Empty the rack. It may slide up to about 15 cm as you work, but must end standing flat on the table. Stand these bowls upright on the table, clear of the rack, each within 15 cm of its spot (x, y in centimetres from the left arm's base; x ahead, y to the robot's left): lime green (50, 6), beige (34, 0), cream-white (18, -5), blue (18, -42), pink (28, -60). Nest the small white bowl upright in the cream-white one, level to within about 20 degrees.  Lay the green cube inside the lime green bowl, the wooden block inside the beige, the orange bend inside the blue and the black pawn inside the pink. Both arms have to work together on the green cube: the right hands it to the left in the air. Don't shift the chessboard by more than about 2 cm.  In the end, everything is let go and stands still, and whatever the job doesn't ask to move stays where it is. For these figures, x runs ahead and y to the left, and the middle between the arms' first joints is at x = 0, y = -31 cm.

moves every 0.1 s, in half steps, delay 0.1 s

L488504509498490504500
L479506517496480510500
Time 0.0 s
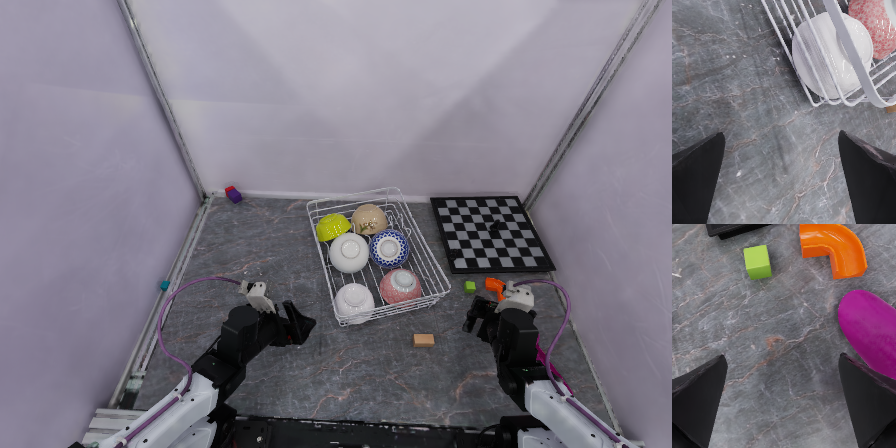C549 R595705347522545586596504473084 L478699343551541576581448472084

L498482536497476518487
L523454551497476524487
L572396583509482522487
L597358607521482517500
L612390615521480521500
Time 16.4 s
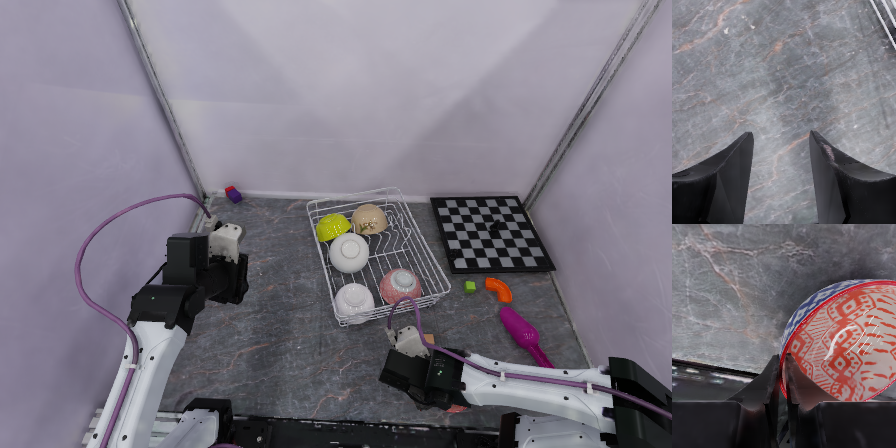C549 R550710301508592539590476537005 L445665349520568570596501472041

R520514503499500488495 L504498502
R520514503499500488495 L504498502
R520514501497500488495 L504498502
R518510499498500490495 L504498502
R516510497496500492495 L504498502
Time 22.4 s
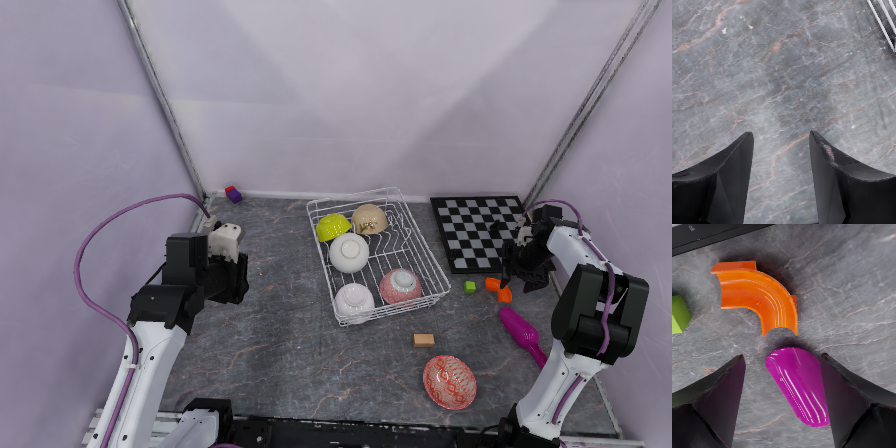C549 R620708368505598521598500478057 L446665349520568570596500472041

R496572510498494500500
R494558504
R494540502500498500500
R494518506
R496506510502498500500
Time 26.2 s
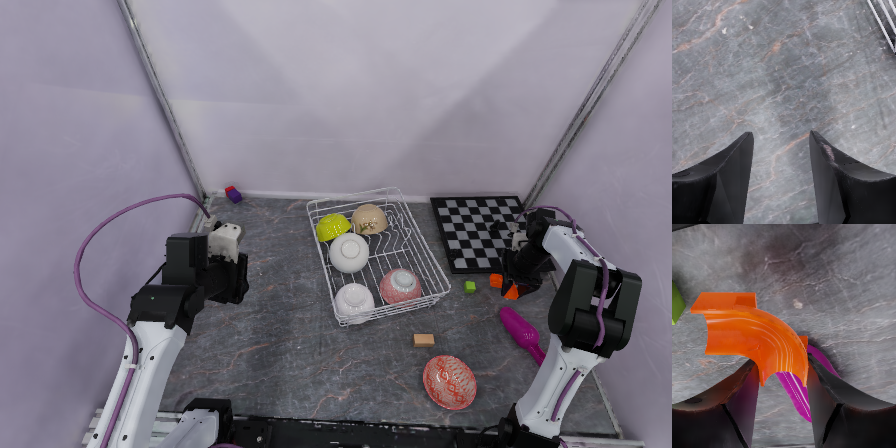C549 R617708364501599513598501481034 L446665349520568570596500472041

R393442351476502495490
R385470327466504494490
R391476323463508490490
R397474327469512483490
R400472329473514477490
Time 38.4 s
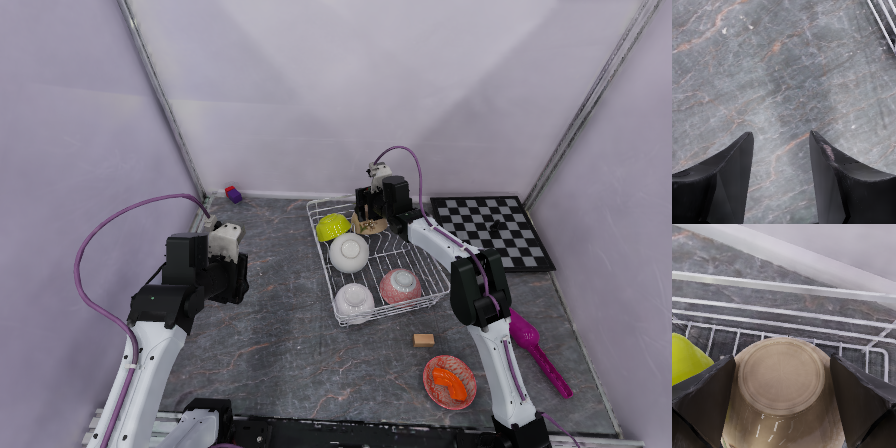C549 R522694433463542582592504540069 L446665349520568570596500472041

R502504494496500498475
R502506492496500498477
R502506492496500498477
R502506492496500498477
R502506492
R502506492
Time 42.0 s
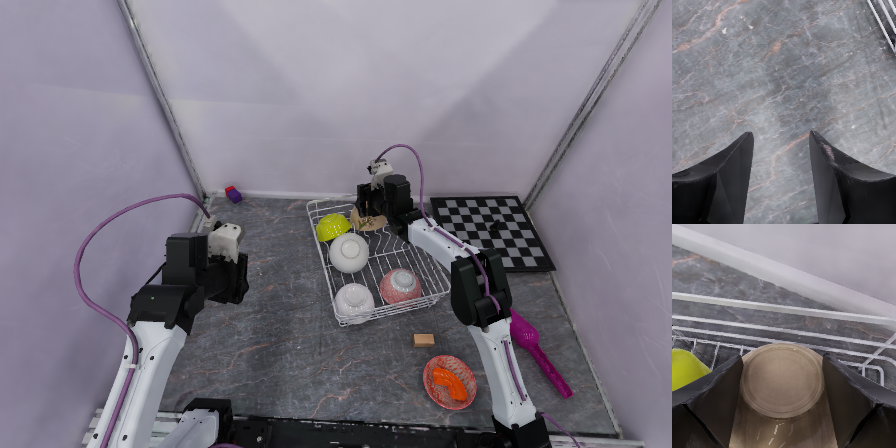C549 R521690435461535585591504540060 L446665349520568570596500472041

hold
hold
hold
R502504498
R502504498
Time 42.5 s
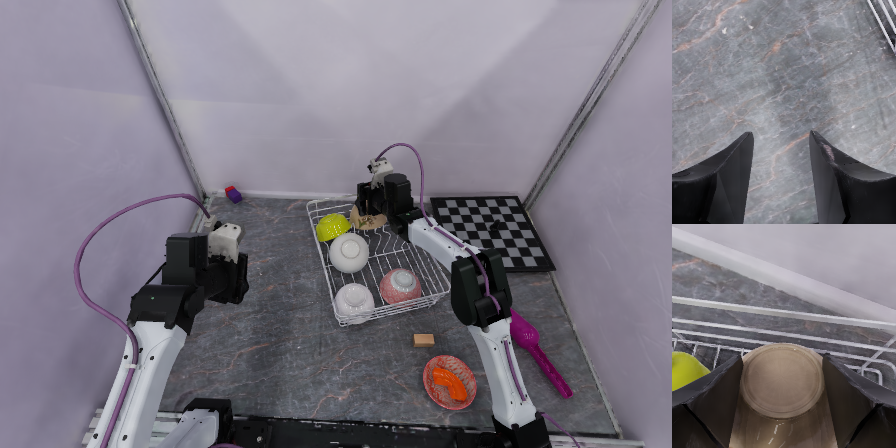C549 R521689435461535585591504540060 L446665349520568570596500472041

R502506498
R500504498
R500506496
R502508494496500498490
R506504494494500496490
R510496494492498496490
R516478497494498496490 L506498502500500498500
R516458501498498498490 L512496501502502494500
R516418509512500505490 L543478512502504466500
R519382517527504511490 L571460523505506440500
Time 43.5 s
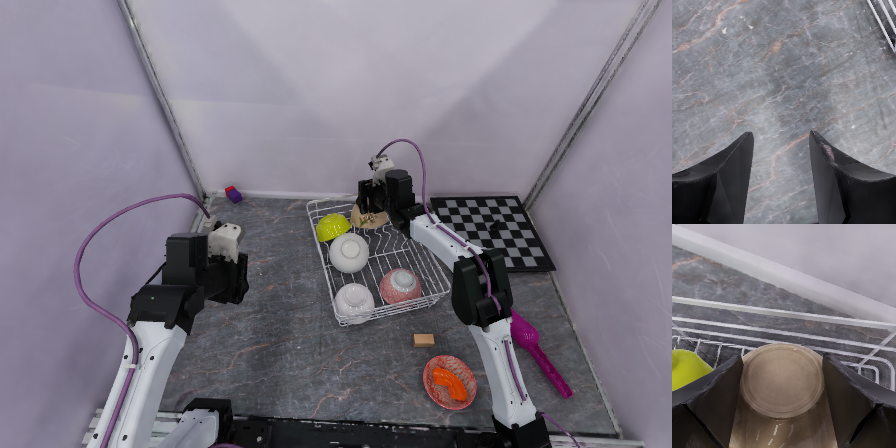C549 R522686435460537584591505541060 L446665349521568570596499472041

R520348503532516532490 L588436544502506408518
R520306491537528554490 L591416562499504390518
R521310445528538579490 L588406574490506380515
R528332411519546595490 L590392576486510377500
R532376380507548608490 L592386572480518381500
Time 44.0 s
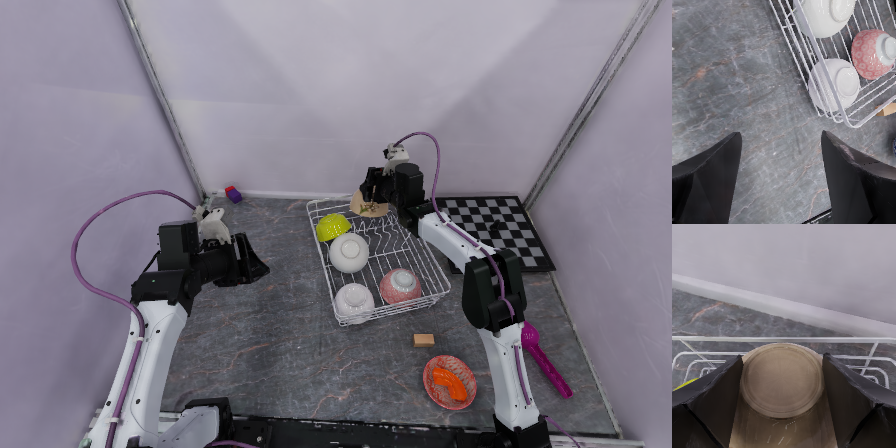C549 R524673435462525589592518534060 L456662356546557568587457478058

R524410369502548616490 L589384566474526383500
R517432363502548622490 L585390564467532393500
R519442361502548626490 L581396564459538402500
R516442367508550630490 L580416570464534424500
R514438375513554634490 L584434572471528441500
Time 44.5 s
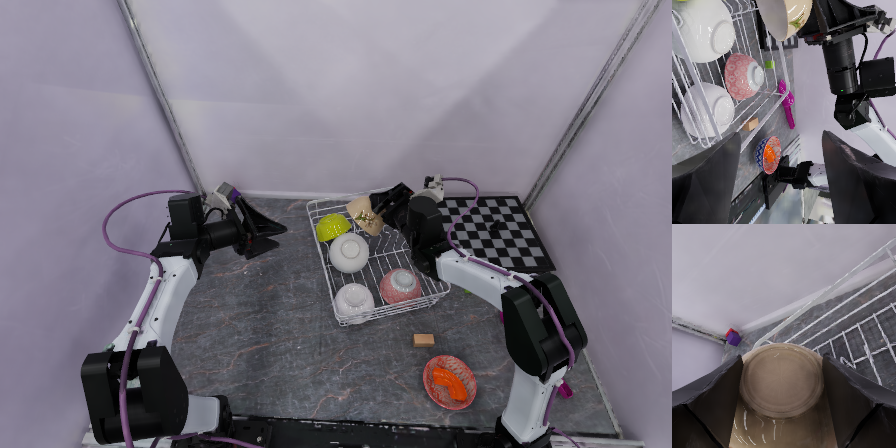C549 R529662408480512597567575504060 L471652373580527553535407494060

R480452383514544623490 L596454539484526463500
R448474386511534612490 L601464511493524476500
R439494407508520580490 L578466490501520486500
R446510427503510552490 L551468487506514492500
R482512461501510528490 L524474495506508496500
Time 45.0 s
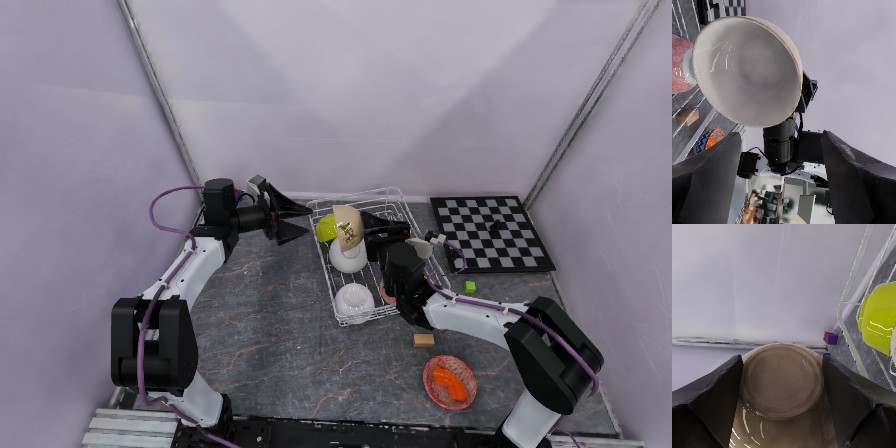C549 R517656386491502600512599499060 L488649379590517539516401505060

R507518484499512514490 L512480499506506496500
R518526493498512506490 L510482500506504498500
R516530493496510500490 L510482500506504498500
R512530493496506498490 L510484500504504498500
R510532494496506498490 L510484500504504498500
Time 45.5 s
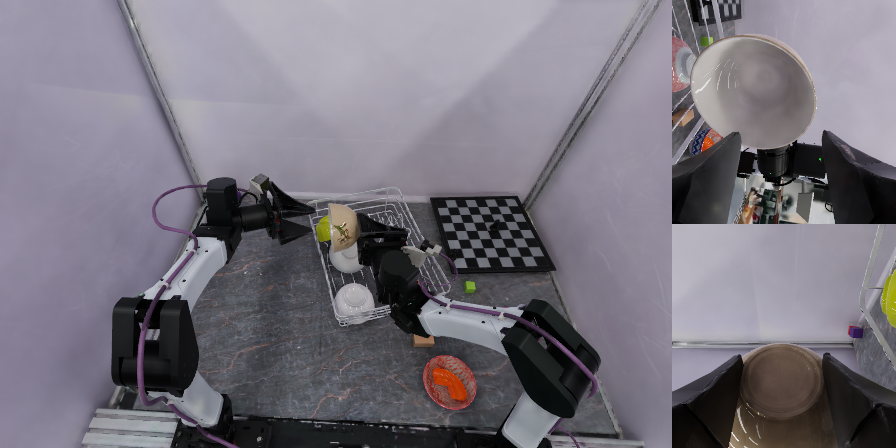C549 R516654383494500600502600501060 L488648379591516539516401504060

R506528494496504498490 L508484500506504498500
R502518496 L508488498504504498500
R496510496 L506494498
R496506498 L504498496
R498504500
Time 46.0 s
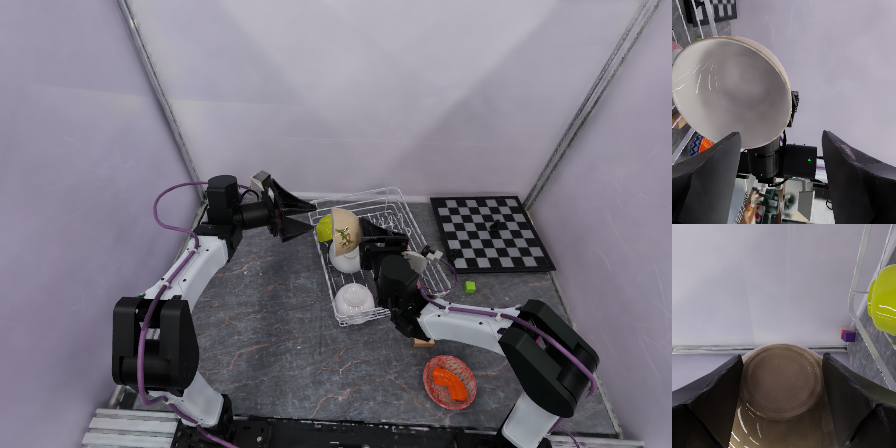C549 R517657382497501600503600499060 L490646379591514538515401502060

hold
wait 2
L498498510502494502500
L499496522502486502500
L521496521502482502500
L543498518502478502500
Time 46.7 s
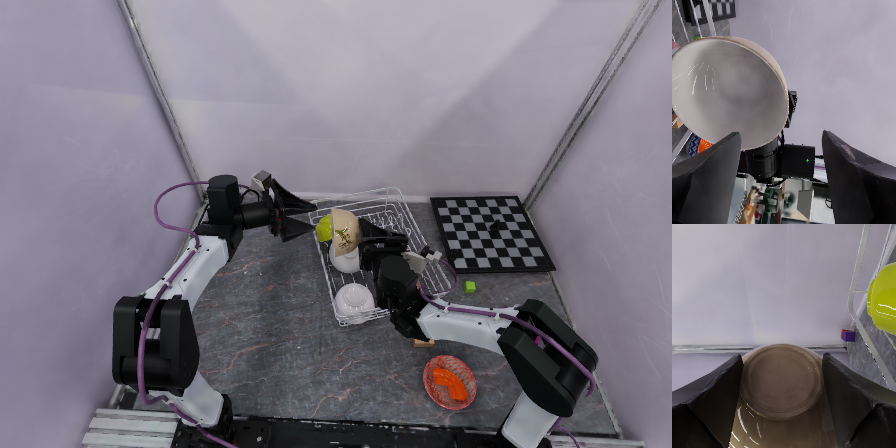C549 R517657382496501600503600499060 L490646379591514539514401502060

L564504507502484500500
L574510500500488500500
L558516497498492500488
L542520500496494502488
L518524507494492502460
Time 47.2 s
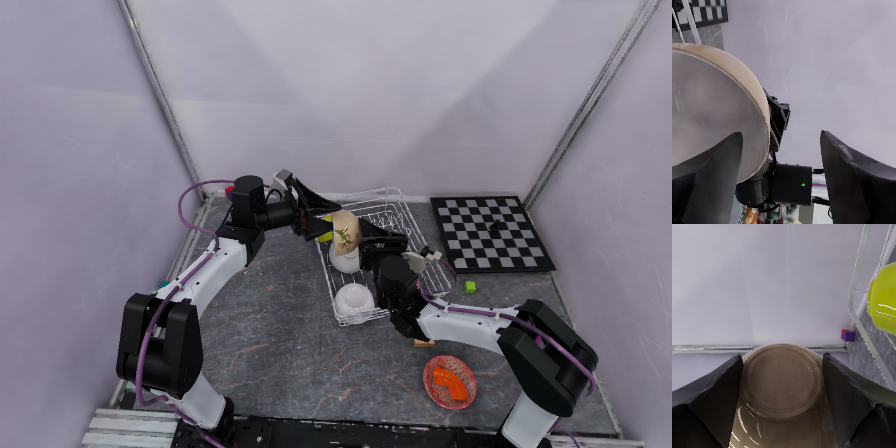C549 R517657382496501600503600499060 L504644378591513539514401500053

L505526512494490504460
L497524514494490502461
R500510500498500492490 L494518510498492502484
R500512500496500490490 L496514506496492502494
R500512500496500490490 L494516506494492500494
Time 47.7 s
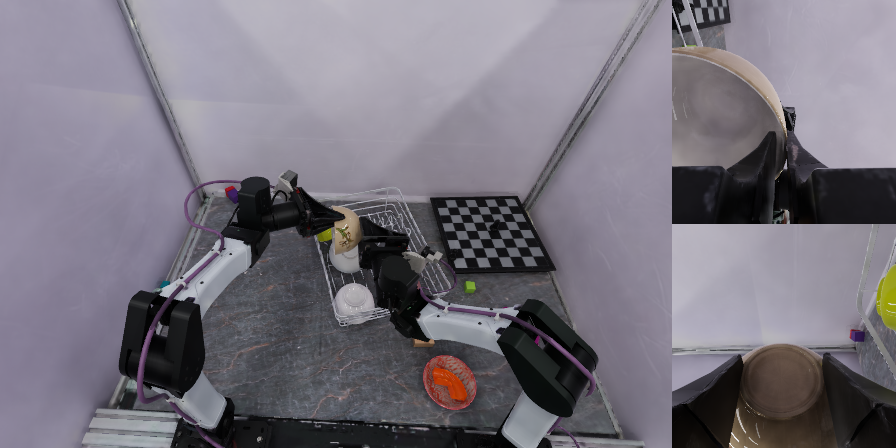C549 R517655382497499600499600501060 L506646378591513540515401498007

R500512500496500492490 L496516506492492500494
R500510500498500492490 L496512504492494500495
R500504500500500494490 L496506504492494500495
L498502502494496498495
L498502502494496498495
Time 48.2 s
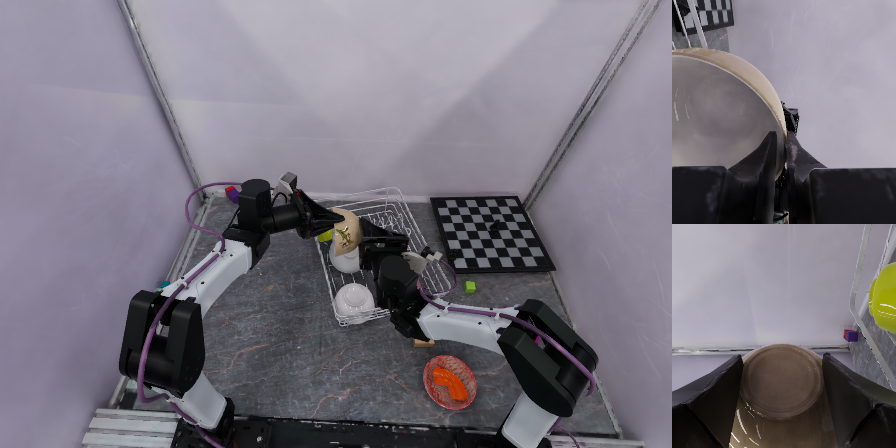C549 R517657383497501600501600499060 L506647379590514541516401499006

L498500502494496498495
L498498502494498498495
hold
hold
hold
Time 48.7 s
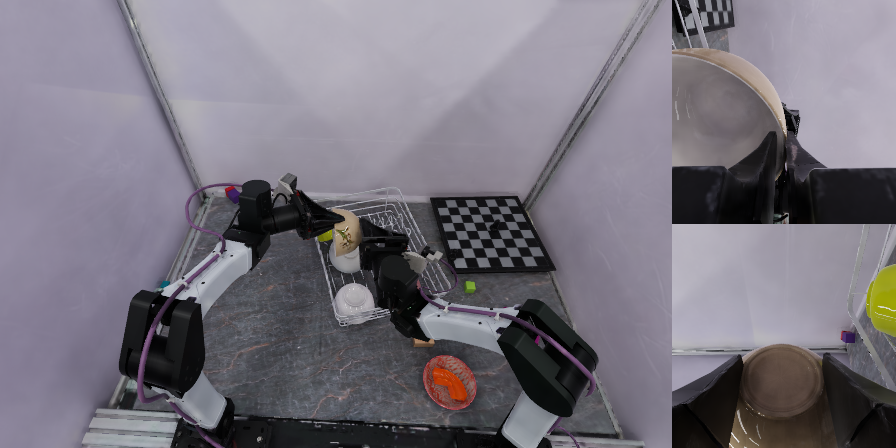C549 R517657383497501600502600499060 L506648379590514541516401500006

hold
hold
hold
hold
hold
